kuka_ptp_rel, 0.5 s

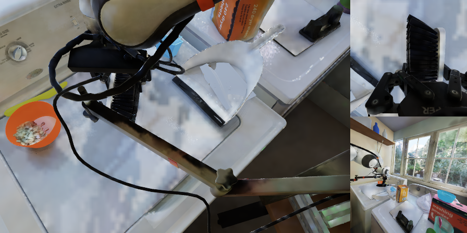R joints 33 47 27 -80 -14 121 78, 594 -409 55, 5 13 -99, 95 -31 1, 72. Camera 566 -62 533, -13 -44 -89, -96 28 0

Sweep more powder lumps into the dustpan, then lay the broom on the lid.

PTP_REL {A1 0.25, A2 1.57, A3 -0.41, A4 0.08, A5 -0.48, A6 1.44, A7 -0.02}
GRIP(31.8)
